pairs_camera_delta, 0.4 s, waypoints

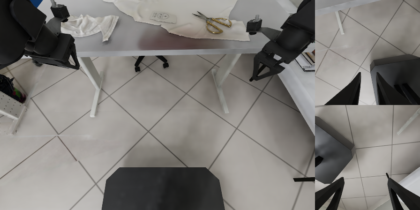R 307 -100 404, 1 50 87, 77 -55 31, 72. L -244 -114 399, 5 26 97, 98 17 -9, 26. Base. Camera 372, 0 -50 -87

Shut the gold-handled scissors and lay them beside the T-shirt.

R: position x=+0 y=+0 z=+0 rotation rx=+0.0 ry=+0.0 rz=-0.1 grip=-1 | L: position x=+0 y=+0 z=+0 grip=-1 | base forward=+19 left=+2 turn_left=+0.0
